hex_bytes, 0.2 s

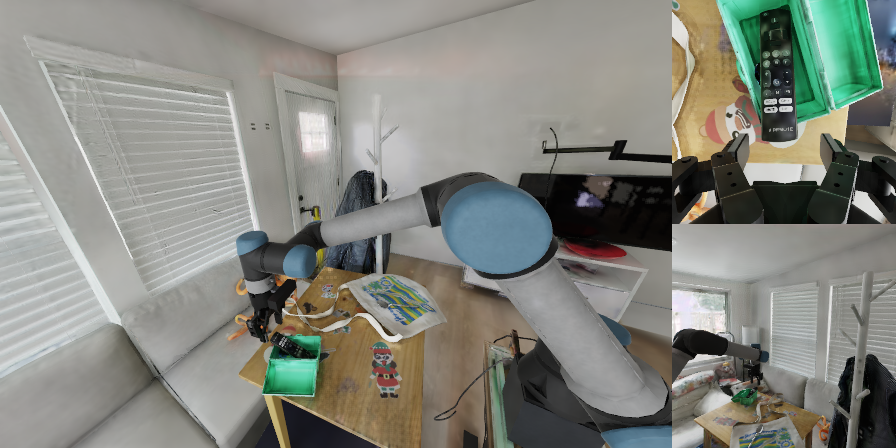R -219 502 469, 1 100 0, -36 0 -93, 59. Camera 617, -2 36 93, 100 6 0

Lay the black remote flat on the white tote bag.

7FB8007FF8008008004C1
